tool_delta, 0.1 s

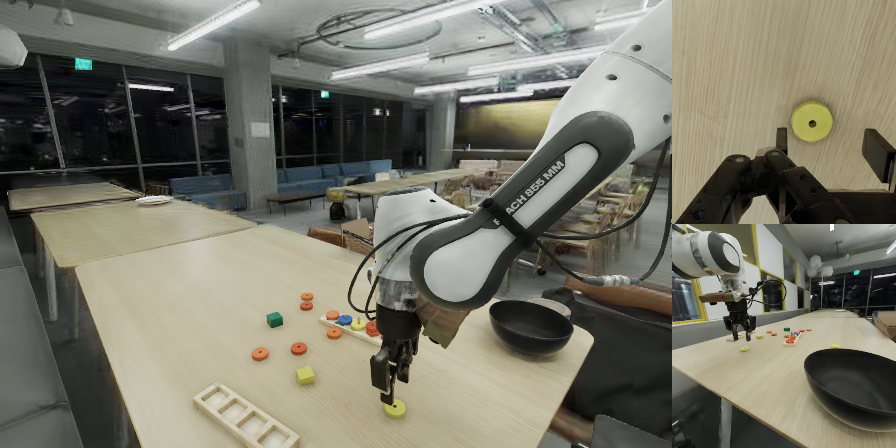R 99 418 477, 1 100 -2, -58 -1 -81, 56. Camera 471, 0 25 97, 100 1 0

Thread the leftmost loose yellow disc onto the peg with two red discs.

R497496500501498502499
